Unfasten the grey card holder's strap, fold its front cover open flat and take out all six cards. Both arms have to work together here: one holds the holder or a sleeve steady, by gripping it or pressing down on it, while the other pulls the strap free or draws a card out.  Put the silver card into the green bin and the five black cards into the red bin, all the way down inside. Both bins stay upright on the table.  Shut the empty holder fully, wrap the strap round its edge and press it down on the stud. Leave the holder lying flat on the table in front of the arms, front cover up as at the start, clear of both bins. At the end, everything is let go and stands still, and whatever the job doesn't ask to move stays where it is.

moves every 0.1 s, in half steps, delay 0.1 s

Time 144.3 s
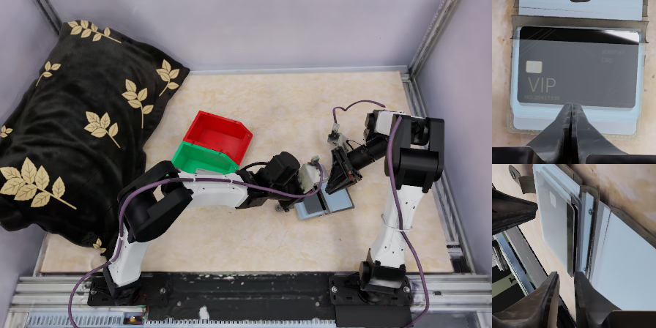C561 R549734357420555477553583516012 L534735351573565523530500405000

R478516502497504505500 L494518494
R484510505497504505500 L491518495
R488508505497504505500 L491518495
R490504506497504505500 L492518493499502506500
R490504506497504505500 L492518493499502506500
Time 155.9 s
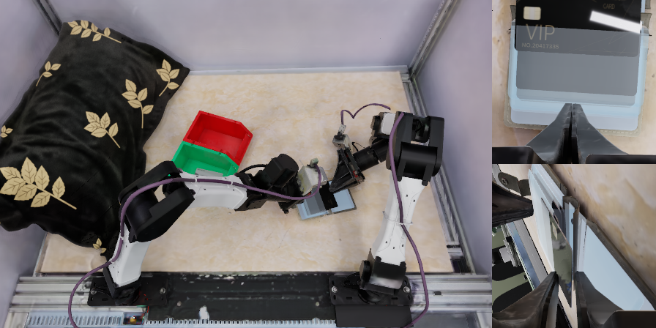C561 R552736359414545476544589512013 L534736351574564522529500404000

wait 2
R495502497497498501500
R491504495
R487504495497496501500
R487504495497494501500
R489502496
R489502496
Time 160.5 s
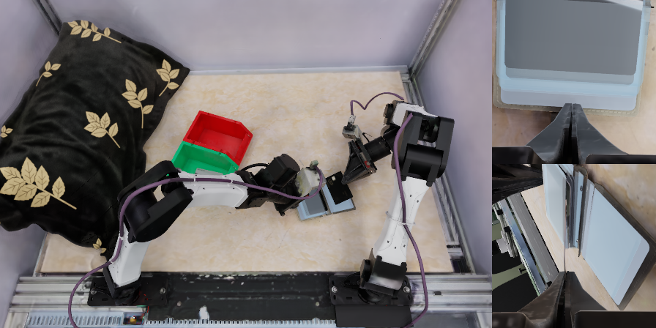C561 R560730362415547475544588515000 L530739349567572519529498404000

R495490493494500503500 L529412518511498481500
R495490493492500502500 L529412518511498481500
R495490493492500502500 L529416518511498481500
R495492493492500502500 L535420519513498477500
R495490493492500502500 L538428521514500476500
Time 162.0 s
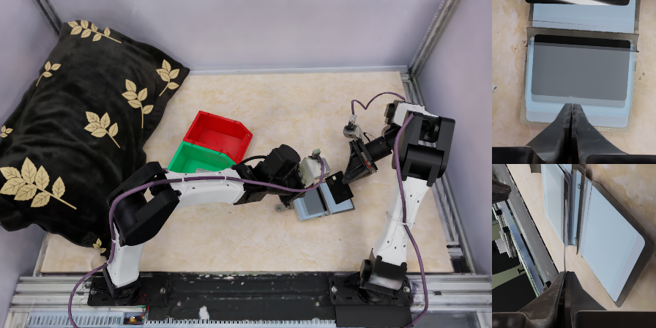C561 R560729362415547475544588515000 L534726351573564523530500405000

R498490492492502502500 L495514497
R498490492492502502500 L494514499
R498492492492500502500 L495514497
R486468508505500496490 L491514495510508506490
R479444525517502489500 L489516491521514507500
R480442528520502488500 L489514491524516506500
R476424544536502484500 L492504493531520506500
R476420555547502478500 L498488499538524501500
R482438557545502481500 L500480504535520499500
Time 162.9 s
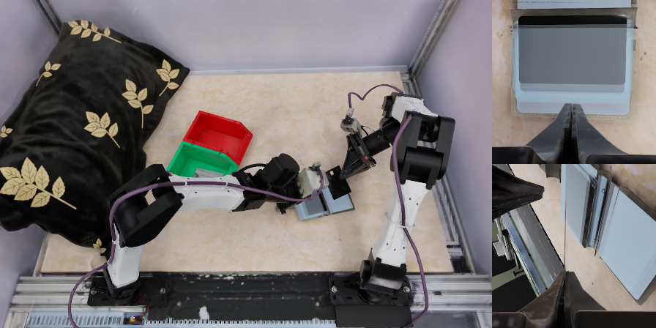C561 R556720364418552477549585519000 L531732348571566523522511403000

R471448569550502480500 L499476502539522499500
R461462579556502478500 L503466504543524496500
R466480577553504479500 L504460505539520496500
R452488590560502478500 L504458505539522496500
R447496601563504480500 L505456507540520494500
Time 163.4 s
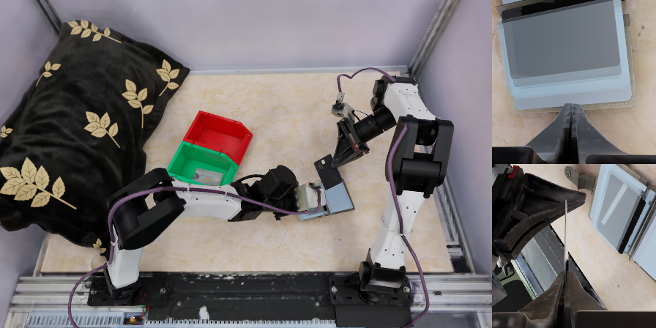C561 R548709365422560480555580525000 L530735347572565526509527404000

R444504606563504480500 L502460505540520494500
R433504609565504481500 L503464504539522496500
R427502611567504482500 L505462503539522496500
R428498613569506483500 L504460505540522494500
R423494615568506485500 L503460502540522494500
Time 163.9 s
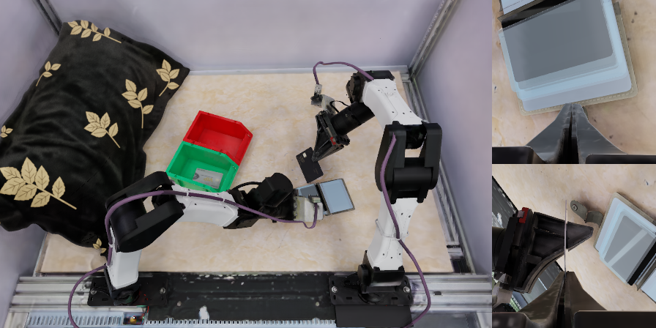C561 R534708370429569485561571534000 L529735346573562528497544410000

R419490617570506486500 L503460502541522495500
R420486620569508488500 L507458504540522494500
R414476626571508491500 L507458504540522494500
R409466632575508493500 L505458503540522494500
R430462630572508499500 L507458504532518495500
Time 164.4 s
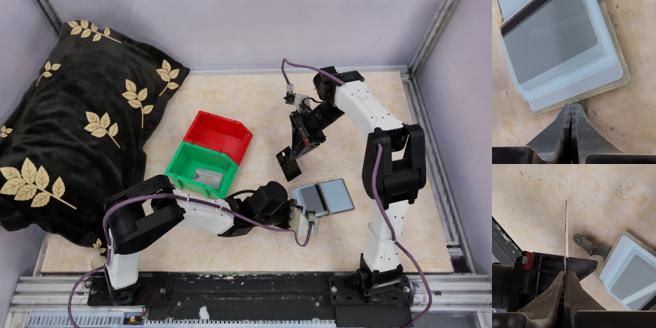C561 R520710372437577489568561541000 L527736345576559529485559420000

R429458632571508500500 L507458504531518494500
R424460634570508502500 L507458504533518493500
R434462628566508505500 L505462503527514492500
R415464629567504503500 L504464500530516496500
R410470626564506504500 L507462499531516494500
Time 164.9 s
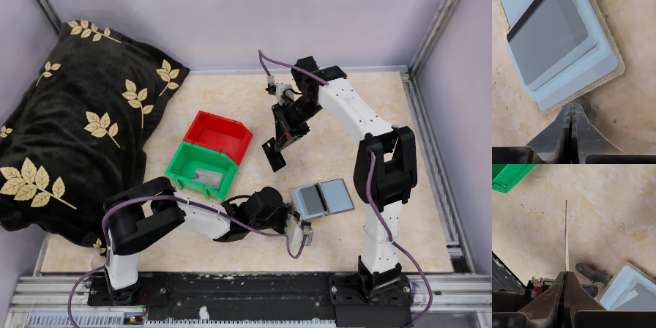C561 R511706376442581499571552549000 L527735344578556529477568430000

R424472625561506506500 L506464501526514494500
R412470625562506507500 L503466499528516495500
R403464629563506505500 L504466500532518495500
R415462629562508507500 L503466502528514495500
R405462621561506509500 L504468500528516495500
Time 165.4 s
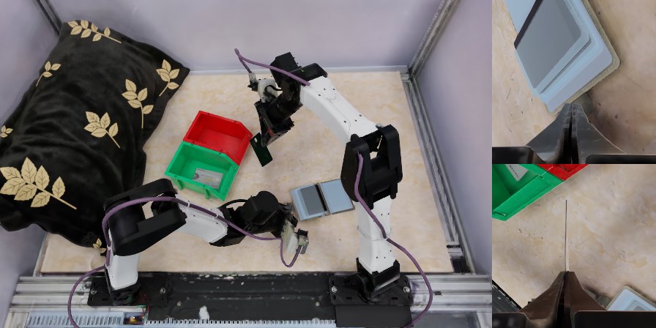C561 R500706382447585505573542555000 L526735343579553530471576442000

R403466618561506509500 L505468498530516496500
R417464621559508512500 L504470500525514496500
R401466621560506511500 L504474497527516497500
R398466617560506511500 L504474497529518498500
R410460617558508514500 L504476497524514497500
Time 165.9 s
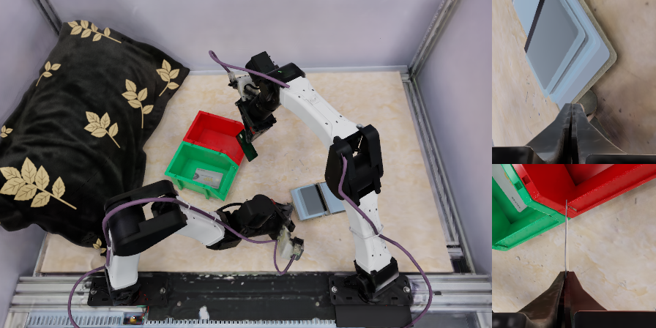C561 R491708387452587512574533559000 L525734343581550530467582454000

R401464612558506514500 L503480495526516498500
R394464613559508512500 L506480494529520498500
R404458616558508516500 L504484493524516497500
R399464609556506515500 L504488493525518500500
R425486591549508515500 L503490490530522500500
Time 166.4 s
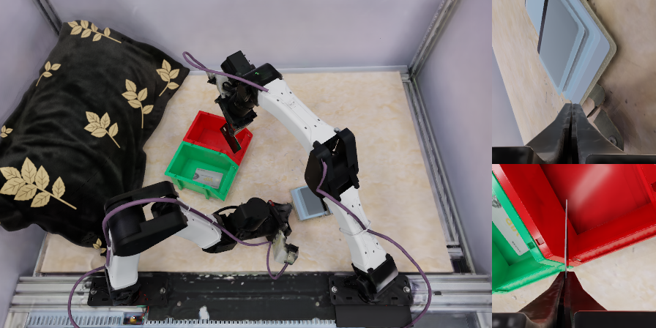C561 R480710391455587519574524563000 L525732343583546531463587468000

R437502593547508519500 L501496487537528502500
R448518586544508520500 L501500487530524503500
R448502590547508526500 L504500489522518501500
R442474596553506532500 L508494493513512498500
R439442599555506533500 L507492495508510498500
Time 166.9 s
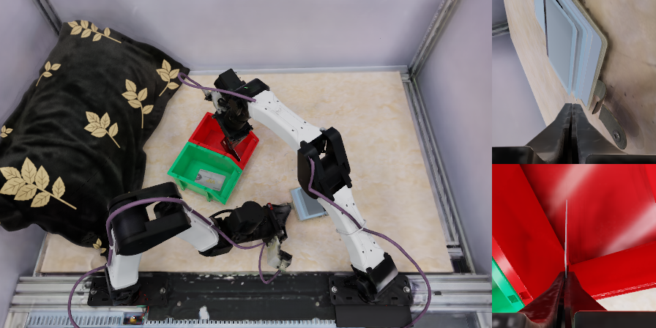C561 R480726390461591516576521562000 L524732342585543530460590484000

R438434600557506534500 L506498494503508499500
R439442601555506533500 L504502493502508501500
R441448598552506531500 L503502495500506500500
R440454597552506531500 L500502496
R441462598551506528500
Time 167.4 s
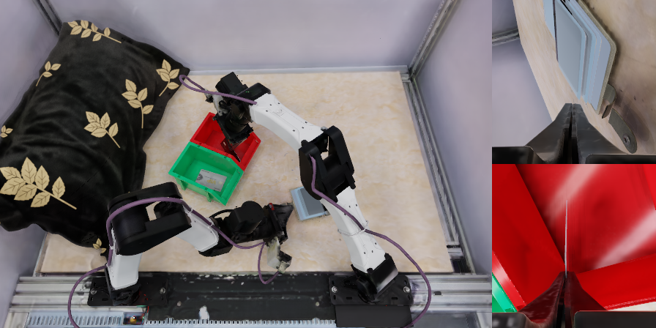C561 R479726391460590519575521562000 L525731341586542527460591487000

R442466596551506528500
R442472596549506527500
R441474595549504527500
R441472595547504526500
R443474594547504526500
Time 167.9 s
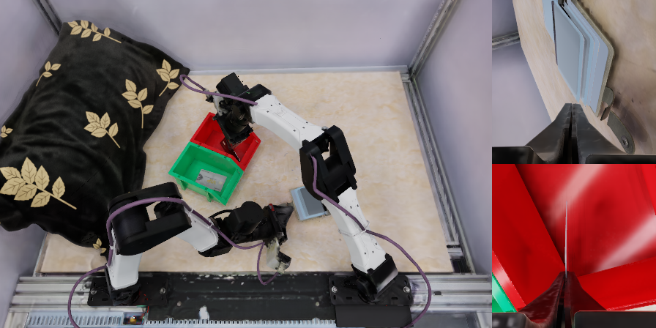C561 R479726391458589520575521563000 L525732340586543527459590487000

R444472593545504525516
R444474593545506525516
R445472591545506525515
R445468586544504524500
R445458584541502525500
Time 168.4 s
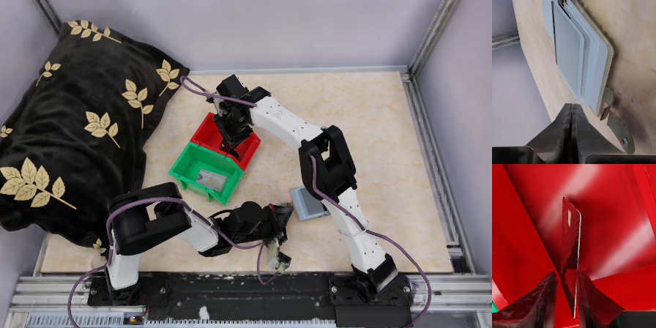C561 R479728393459588524576518562016 L525732340586543527459590487000

R444454576538502526500
R446454568534500526500
R450454561532500525500
R454456554529500523500
R460460547525500521500
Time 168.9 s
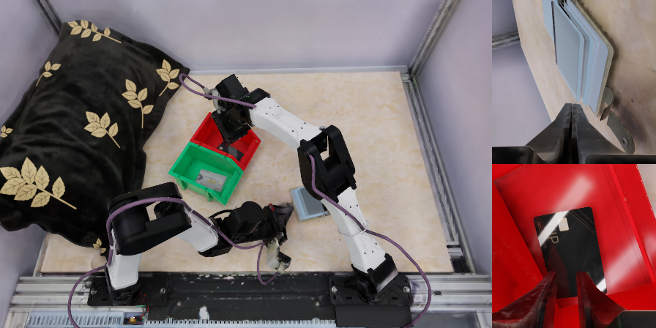C561 R476727398456584531576517563016 L525732340586543527459590487000

R467464539520500518500
R474470531516500513500
R482476524512500511500
R488480518510500508500
R491484511506500506500
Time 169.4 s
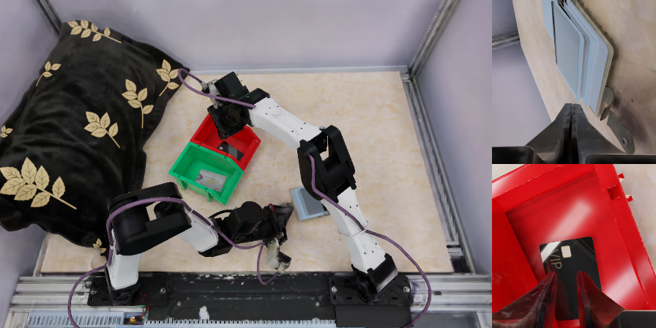C561 R473724402451579537575516564016 L525732340586543527459590487000

R497490505
R499492502
R500494500
R501494498
R502498497
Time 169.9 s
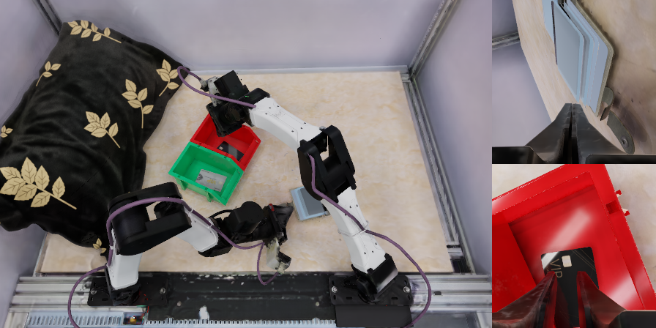C561 R472723403450578538575516565016 L525732340586543527459590487000

R504500497
R504500497
R502500497
R502500497
R502500497
R502500497
R504500497
hold
R488504498506488501484
R471508498512476502484
R458512497519466506491
R445516497524458506500
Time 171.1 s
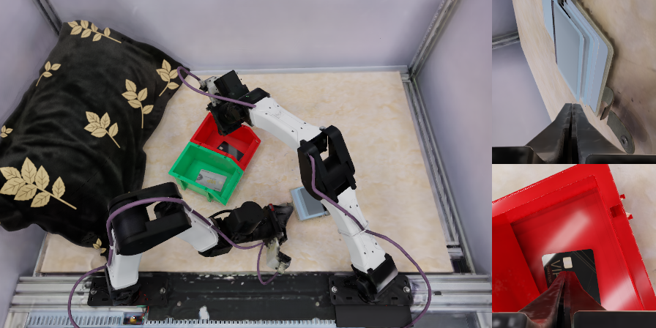C561 R470722403447576538570515569000 L525732340586543527459590487000

R438526496526456507500
R437532495526454507500
R447538500519466503500
R458546502509476500500
R468544505504486497500
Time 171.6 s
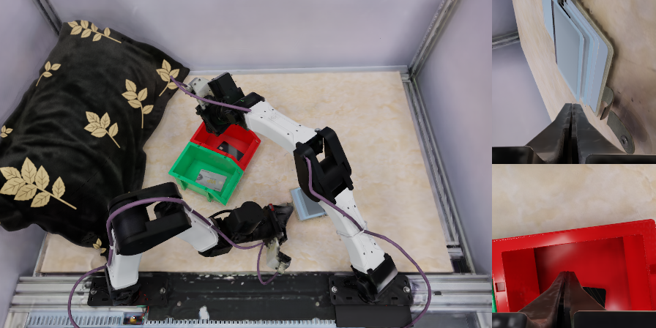C561 R462723403436569534554508584000 L525732340586543527459590487000

R467528509503492499500
R468516508
R470516504
R472524501
R476532498496496495500
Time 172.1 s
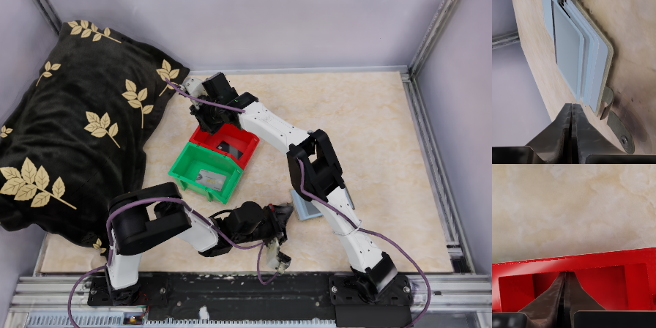C561 R457722406434566535551506586000 L525732340586543527459590487000

R480534498496498495500
R482534499496498495500
R482532499496498495500
R482530499
R487532495
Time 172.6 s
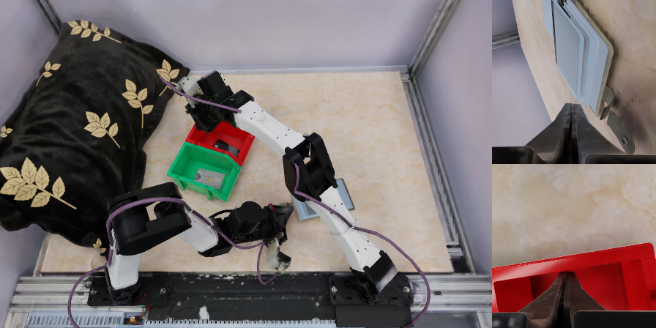C561 R453722407434566534551506586000 L525732340586543527459590487000

R491532491496498495500
R495530493
R495530493
R496530495
R496530495
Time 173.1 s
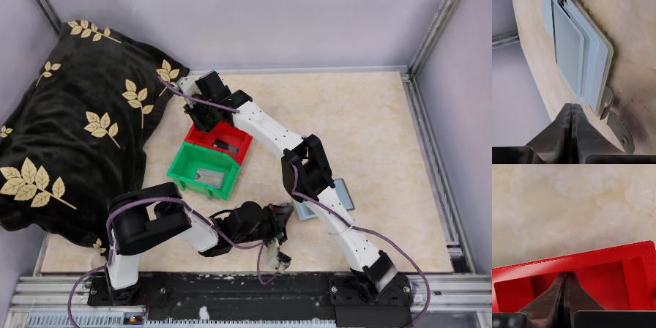C561 R453723407434567534550507586000 L525732340586543527459590487000

R496528495
R495520497
R498508499
R499496502
R501490503
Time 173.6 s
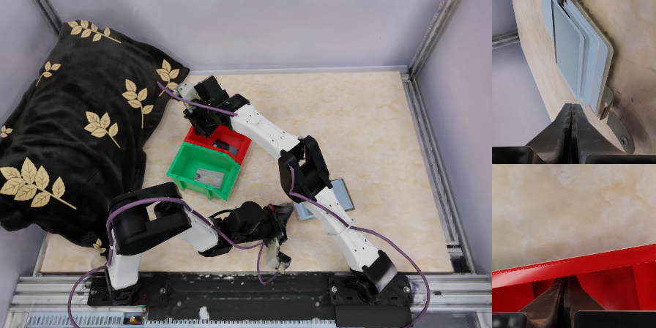C561 R452727406435569532550507586000 L525732340586543527459590487000

R501490503
R501492503
R501492503
R501492503
R501492503
R501492503
R501492503
R515482497
R529472489
R542432482500504500500
R544378486502506501500
R552356485501512498500
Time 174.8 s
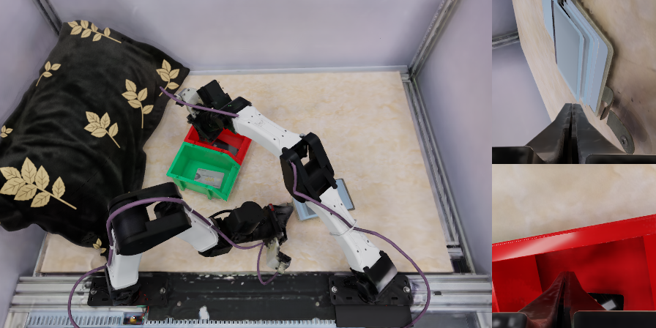C561 R456725402437571530550508586000 L525732340586543527459590487000

R570372473491518491500
R589414463482524483540
R601452453473530478540
R593480460473528478540
R598500456471530477540
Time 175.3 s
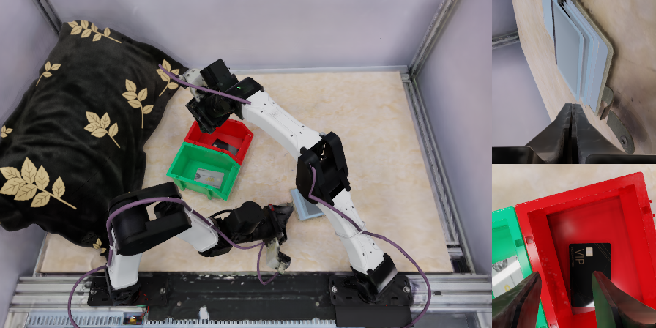C561 R466707397443576533558508581042 L525732340586543527459590487000

R602512451470530476536
R598516451470528476522
R600510452473530478500
R600508452477530480500
R603516445475528479500
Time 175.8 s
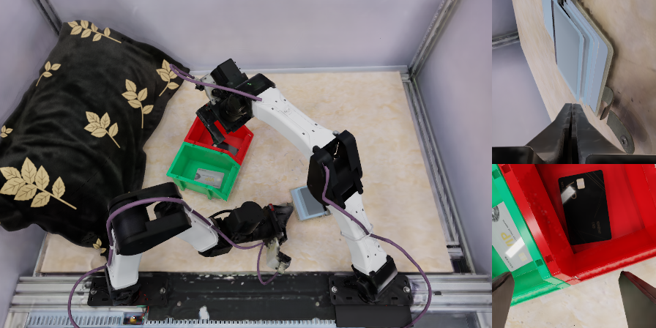C561 R480709389457586529570511571077 L525732340586543527459590487000

R605514446477528480500
R603516450476528482500
R604522448477530480500
R605522446475530479500
R604522444475528479500
